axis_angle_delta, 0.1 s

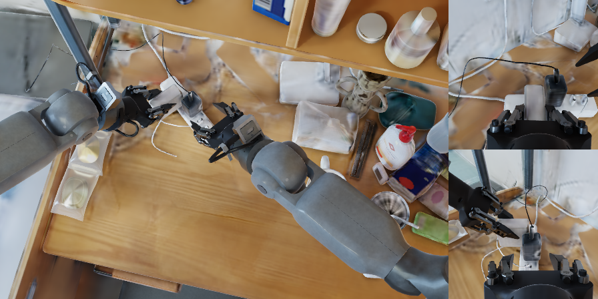R 532 105 103, 44 60 -67, 80 -59 0, 63. L 558 194 69, 55 -45 -71, -64 -77 0, 32. Camera 119 -39 1332, 27 7 -96, 24 -97 0

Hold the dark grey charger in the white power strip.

right position: 0.6 0.6 -0.6; rotation: -0.39 -0.91 0.16 0.3; gripper: 6.2
left position: 0.0 0.0 0.0; gripper: 0.0
